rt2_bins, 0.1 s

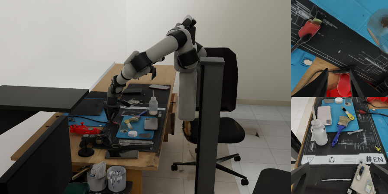R 274 -343 170, 0 87 -50, 100 0 -1, 89. L 408 99 59, 13 9 -99, -59 81 0, 31. Camera -39 1790 824, 13 -93 -34, -99 -14 0

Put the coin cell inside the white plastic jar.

0 128 128 128 128 128 128 0 137 124 125 129 127 156 165
